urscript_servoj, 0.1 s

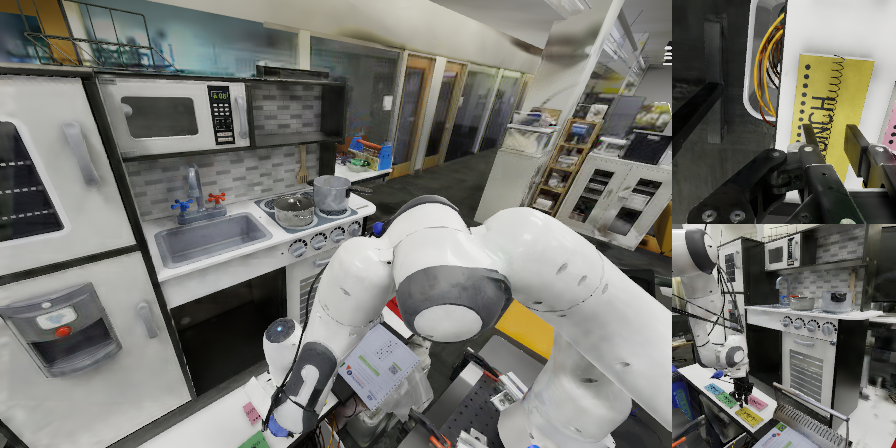R joints 48 58 -10 -110 17 162 108, 446 306 70, -2 -10 -99, 99 12 -3, 27. Camera 79 524 907, 66 -58 -48, -63 -77 6
servoj([0.8392, 1.0076, -0.1702, -1.9275, 0.2898, 2.8292, 1.8911])
rq_move(176)

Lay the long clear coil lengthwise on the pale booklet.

servoj([0.7363, 0.8952, -0.1197, -2.1291, 0.2577, 2.9096, 1.7150])
rq_move(175)
